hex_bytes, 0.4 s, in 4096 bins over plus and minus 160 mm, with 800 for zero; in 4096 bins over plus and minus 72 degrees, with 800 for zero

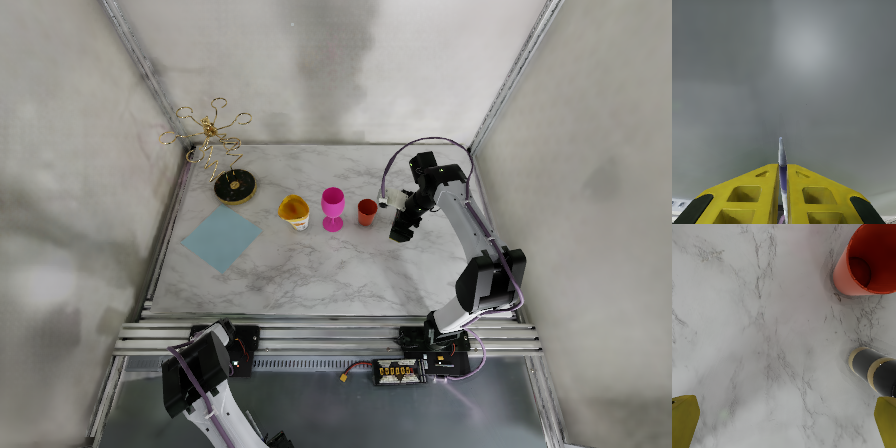R 187 771 454, -32 94 9, 29 1 96, 89. L -146 889 -100, -26 96 12, -81 -15 -57, 3. Camera 948, 1 87 50, 100 -1 0

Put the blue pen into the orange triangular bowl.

8008008008008008000B54534C970981776161EFFF
